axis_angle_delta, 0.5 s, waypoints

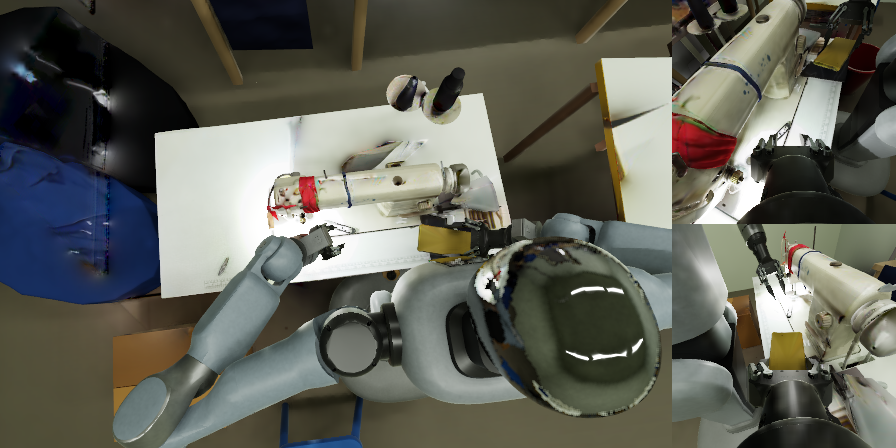R 185 -93 88, 14 72 -68, 97 -25 -7, 76. L 236 200 85, 24 -46 -86, -94 -34 -8, 47. Camera 75 217 1136, 18 -1 -98, -12 -99 -1

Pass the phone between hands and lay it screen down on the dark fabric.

right position: -0.4 -1.5 -2.1; rotation: -0.92 -0.37 -0.11 4.0; gripper: 3.6
left position: 0.7 -0.5 -1.4; rotation: 0.92 0.10 -0.37 6.3; gripper: 4.7
